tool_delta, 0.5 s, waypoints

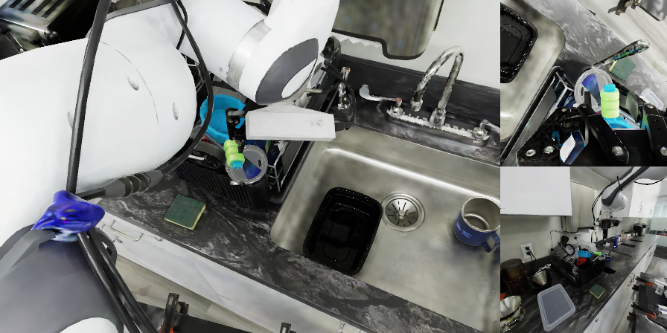R -84 638 454, -34 94 -3, -93 -34 -12, 50. Camera 1046, -12 83 54, 99 14 0

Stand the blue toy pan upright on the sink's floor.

R470517512495496489501
